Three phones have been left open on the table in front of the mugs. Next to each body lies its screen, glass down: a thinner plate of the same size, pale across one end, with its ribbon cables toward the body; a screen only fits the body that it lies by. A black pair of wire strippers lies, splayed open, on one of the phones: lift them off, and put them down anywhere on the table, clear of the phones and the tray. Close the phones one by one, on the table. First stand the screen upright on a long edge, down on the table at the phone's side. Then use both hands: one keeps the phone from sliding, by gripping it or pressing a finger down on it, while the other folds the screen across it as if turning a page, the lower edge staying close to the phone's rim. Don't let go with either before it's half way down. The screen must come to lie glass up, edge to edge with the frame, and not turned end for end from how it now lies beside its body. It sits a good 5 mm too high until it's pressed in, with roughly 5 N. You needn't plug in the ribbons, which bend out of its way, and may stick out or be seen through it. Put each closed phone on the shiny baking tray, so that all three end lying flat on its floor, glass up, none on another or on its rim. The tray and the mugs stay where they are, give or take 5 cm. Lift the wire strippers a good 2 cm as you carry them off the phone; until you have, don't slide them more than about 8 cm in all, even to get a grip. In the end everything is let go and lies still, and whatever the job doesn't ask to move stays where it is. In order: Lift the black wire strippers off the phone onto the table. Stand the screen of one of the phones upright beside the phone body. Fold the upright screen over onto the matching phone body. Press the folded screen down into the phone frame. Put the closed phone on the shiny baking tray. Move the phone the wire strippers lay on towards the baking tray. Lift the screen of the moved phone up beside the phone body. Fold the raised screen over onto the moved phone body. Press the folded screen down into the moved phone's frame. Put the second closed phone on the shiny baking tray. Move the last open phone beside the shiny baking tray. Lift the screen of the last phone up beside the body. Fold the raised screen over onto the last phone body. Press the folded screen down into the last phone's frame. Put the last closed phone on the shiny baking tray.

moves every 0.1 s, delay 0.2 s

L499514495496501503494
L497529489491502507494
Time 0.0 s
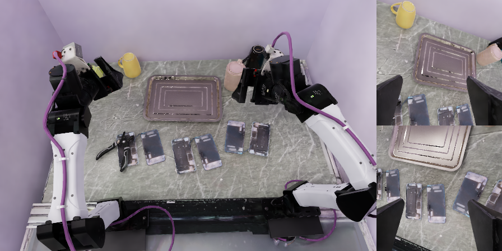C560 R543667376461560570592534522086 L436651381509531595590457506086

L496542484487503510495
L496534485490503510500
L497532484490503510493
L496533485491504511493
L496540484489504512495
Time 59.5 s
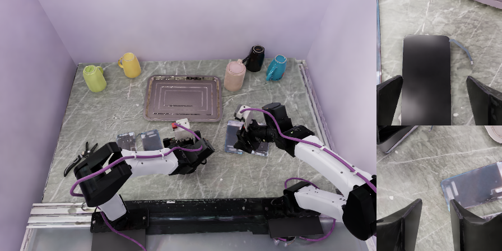C560 R540712356429563532546507589039 L492728359487559579597491522085

L500512496496501502500
L500511496496501501500
L500511497496501501500
L500511497496501501500
L499510497497501501500
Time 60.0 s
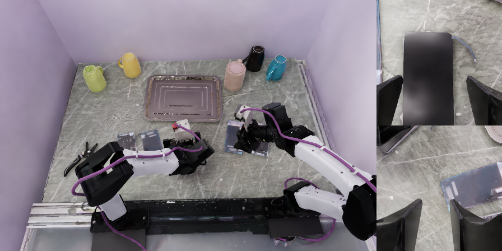C560 R540712356429563532546507589039 L492730358487561578597493522085

L499507498
L499503500
L501499501
L501498502
L501498502
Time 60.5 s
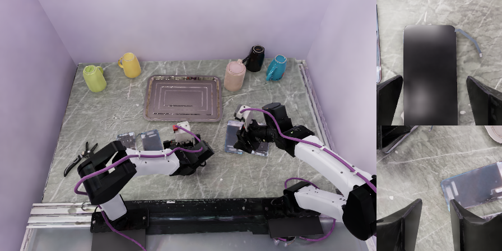C560 R540712356429563532546507589039 L491733357487563576598495521085

L501498502
L501498502
L501498502
L501498502
L501499502
L501499501
L500499501
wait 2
L499503500499500502500
L498507499499500503500
L498506499499500503500
L498507499499500503500
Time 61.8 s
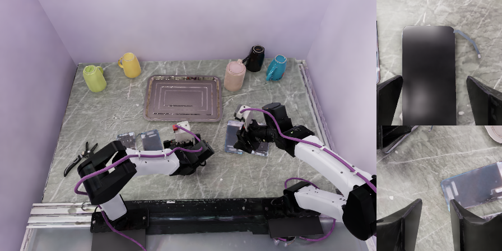C560 R540712356429563532546507589039 L492733357487563576598494521085

L498506499499500503500
L498506499499500503500
L498507499499500503500
L498507499499500503500
L498506499499500503500
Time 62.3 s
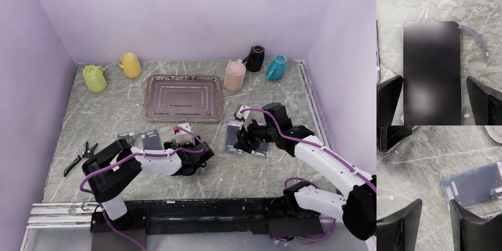C560 R540712356429563532546507589039 L491736356485564575598498521085

L499504499
hold
hold
hold
hold
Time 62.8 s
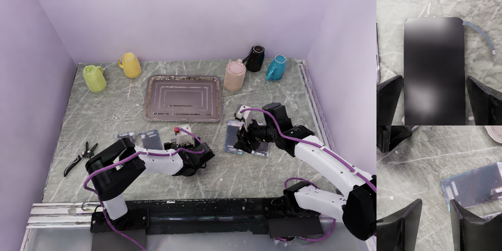C560 R540712356429563532546507589039 L490738356484565574598500521085

L500499500500500501460
L500499500500500501460
L500499500500500501460
L500499500500500501460
L500499500500500501460
L503487502502500497490
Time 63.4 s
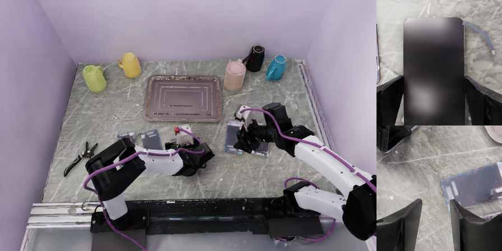C560 R540712356429563532546507589039 L490738356484565574598500521078

L506476504505500493490
L507467504506501492490
L507458504506502490490
L515450514505505490490
L521446525504508492490
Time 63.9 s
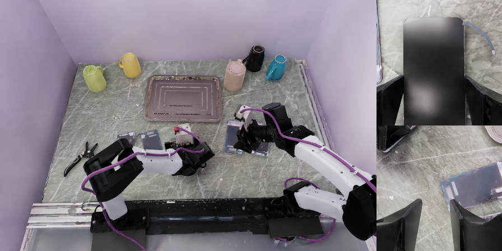C560 R540712356429563532546507589039 L490735356485565575598499521078

L525459537502508495490
L523473545502508497490
L520489546501508499490
L517499533500508500490
L519496535501508498490
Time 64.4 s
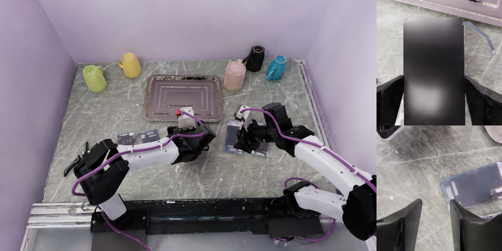C560 R540712356429563532546507589039 L496722367491562578598493517078

L524487541504508496490
L528482551505508494490
L528482556506508494490
L526485555505508495490
L526486553505509496490
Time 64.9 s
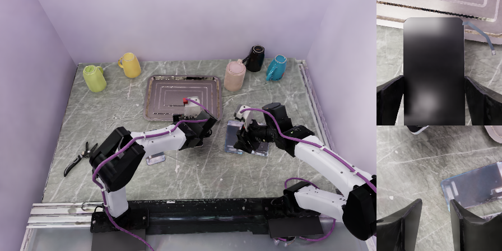C560 R540712356429563532546507589039 L499725380492565576599498512078

L526487553504509496490
L526487553504509496490
L525487552504509496490
L523489551504509496490
L521491550503509497490
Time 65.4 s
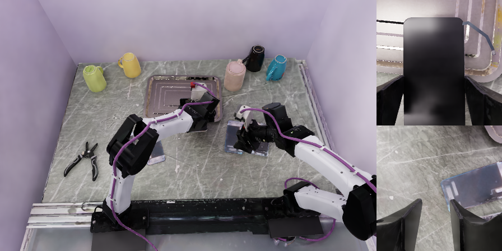C560 R540712356429563532546507589039 L505726398496565576600500506078

L519493547502509498490
L520490547503507497490
L520488544505507496490
L519485541506506495490
L517484535506505495490
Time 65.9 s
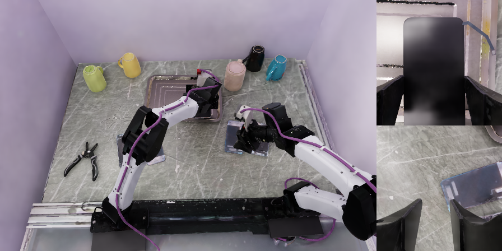C560 R540712356429563532546507589039 L510728415499565576600501501078

L513483527505504495490
L511488519504504496490
L509492514503504496490
L508495512503503497490
L508496512503503496490
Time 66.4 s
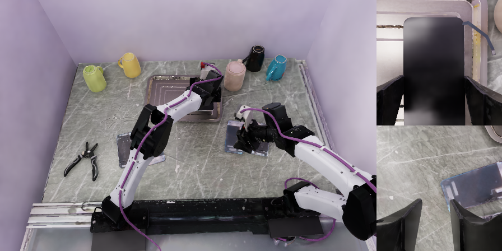C560 R540712356429563532546507589039 L514730424501564577600500498078

L508494512503503496490
L508491513504503496490
L509489514505503495490
L508488514505502495490
L508486514505502495490
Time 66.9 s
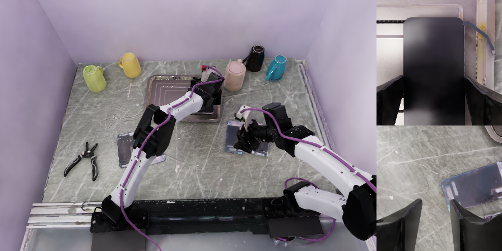C560 R540712356429563532546507589039 L514735424500566575600503498078

L508484514505502494490
L508482513505502494490
L507480513505502494490
L507480513505502494490
L507481513506502494490
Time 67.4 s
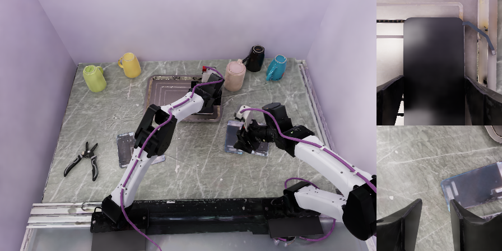C560 R540712356429563532546507589039 L514737424500567575600503497078

L507483511505502495490
L506486508505502496490
L506488506504501497490
L506489504503501497490
L503491502
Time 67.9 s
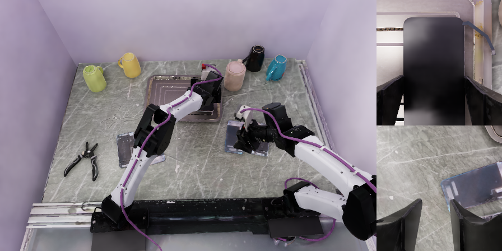C560 R540712356429563532546507589039 L515735426503565576600500496078

L502492501
L501493501
L501493500
L500494500
L500494500
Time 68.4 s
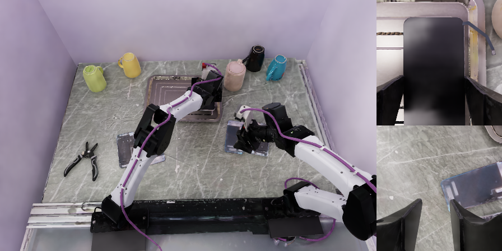C560 R540712356429563532546507589039 L516734427504564577600499496078

L500494500
L500494500
L500494500
L500494500
L500494500
L500495500
L500496500
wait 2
L500502499
L500502499
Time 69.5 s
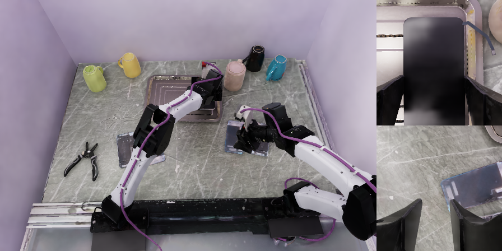C560 R540712356429563532546507589039 L516732427505563577600498495078

L499505499
L499509499499500502490
L499509499
L499512498
L498515498498500502490
L498515498498500502490
L498519498497500503490
L498522497497500503490
L498522497497500503490
L497523497497500503490
L497523497497500503490
L497523497497500503490
L497523497497500503490
L497523497497500503490
L497523497497500503490
L497523497497500503490
L497521497497500503490
L497517497497500503490
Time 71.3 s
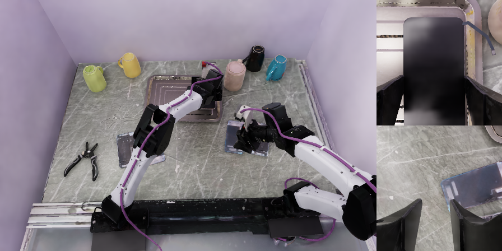C560 R540712356429563532546507589039 L516732428505563577600498495078

L498510498
L499502499
hold
hold
hold
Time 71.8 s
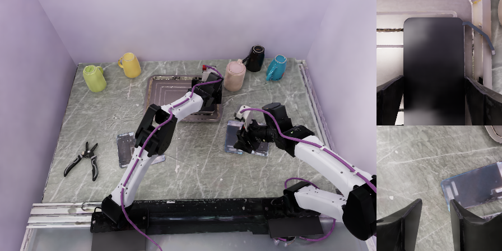C560 R540712356429563532546507589039 L516738427504565576600500495078

hold
L499499499500499500514
L499499499500499500508
L500499499500499500507
L500499499
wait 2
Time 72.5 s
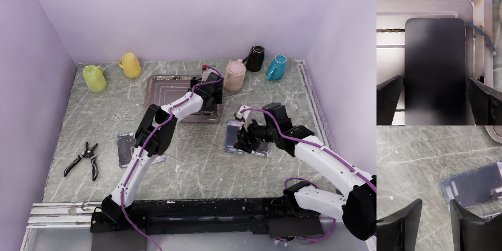C560 R540712356429563532546507589039 L515737427503565576600501496085

L502484501502500498500
L504468502504500496500
L504462503505500495500
L504456504506500495500
L504449504507500494500
L505447504507500493500
L493447495505499493500
L481449485503497492500
L469458476501496493500
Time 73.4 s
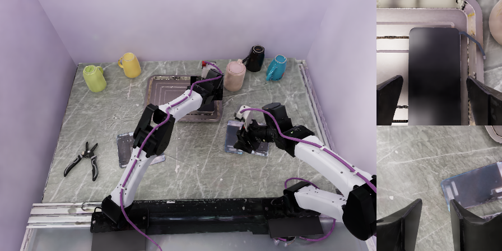C560 R540712356429563532546507589039 L516730428504562578600498496085

L461470474500496492500
L461480478501496492500
L461491478499496493500
L464495477498497494500
L467494475498498494500
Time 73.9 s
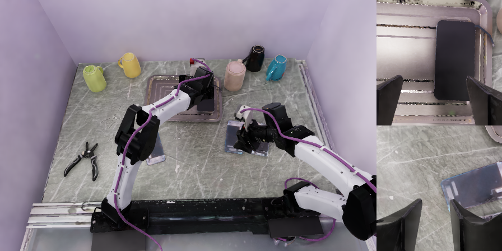C560 R540712356429563532546507589039 L504719419502562579600495501085

L475492480499499494500
L474491480499499494500
L473493479499499494500
L467498473497499495500
L473498478497499496500
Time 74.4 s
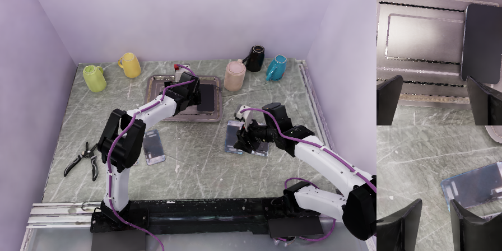C560 R540712356429563532546507589039 L491718410500565576600494505085

L473497478497499496500
L472500476496500497500
L466506468494500498500
L470505473495501499500
L470506472494501499500
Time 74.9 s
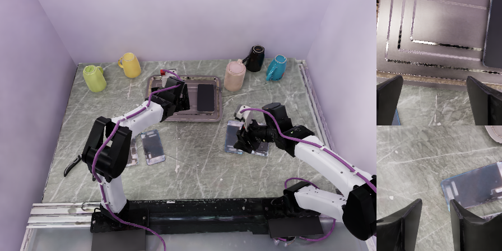C560 R540712356429563532546507589039 L479718402498567574599493509085

L471509469493502500500
L466513463491502501500
L470512467491502501500
L470511467492502500500
L470511467492502500500
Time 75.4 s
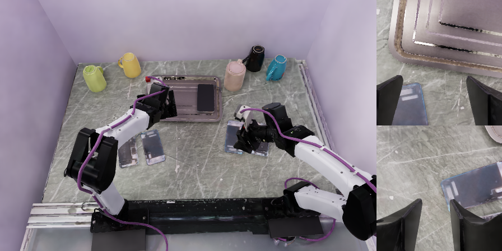C560 R540712356429563532546507589039 L466718393495570571599494513085

L465515461491502500500
L470513467492502500500
L471513467493502499500
L470513467492502499500
L466515463492501499500
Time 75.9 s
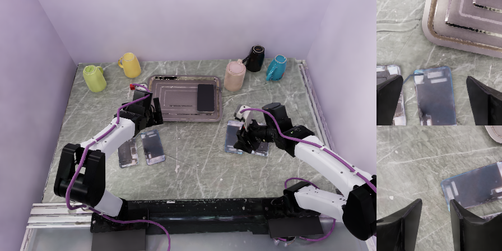C560 R540712356429563532546507589039 L453719384492574567598495517085

L472514468492502499500
L473516468492501499500
L475519469491501498500
L474521469490500498500
L477520471491500498500
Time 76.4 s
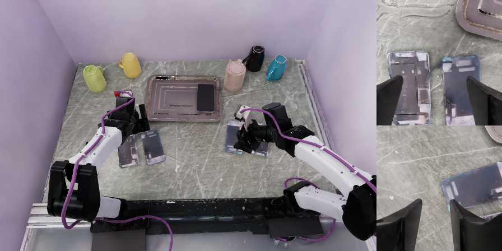C560 R540712356429563532546507589039 L440720376489576564598496522085

L488516477493502498500
L497520480492504498500
L502522483491504497500
L502525484490504497500
L502527484489503497500
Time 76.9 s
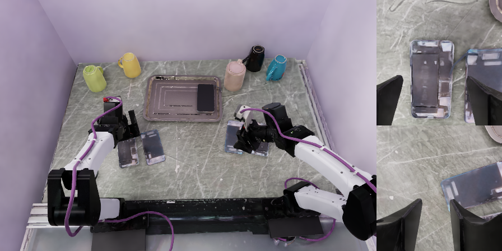C560 R540712356429563532546507589039 L432723370486579559597498526085

L502528483489503497500
L503527483489503497500
L502525484490503497500
L502526484490502497500
L502523484491502497500
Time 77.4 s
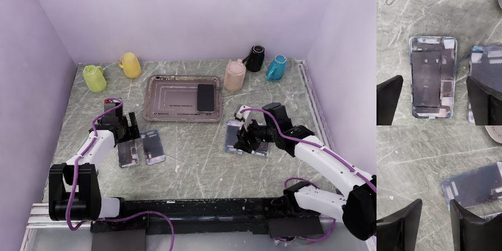C560 R540712356429563532546507589039 L432726369486582555597499526085

L503520485492503497500
L503517486493503497500
L503516486493503497500
L504516486493503497500
L504516486493502497500
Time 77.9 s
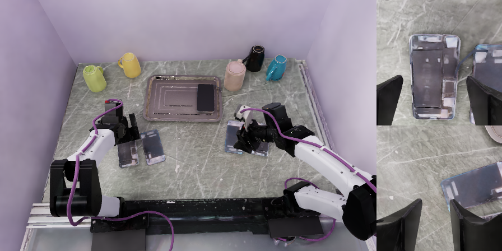C560 R540712356429563532546507589039 L431729369486584552597500526085

L503514487494502498500
L503510490496501498500
L502504496
hold
L500499502
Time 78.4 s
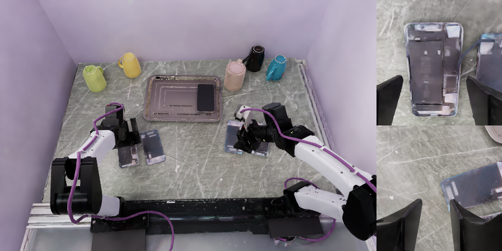C560 R540712356429563532546507589039 L432733365489587547597499524085

L499499501
L499499501
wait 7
L500499502
L500498502
L500498502
L500498502
L500499502
L500499502
L500503500499500501500
L500507498497500500500
L500507498497500500500
L500510497496500500500
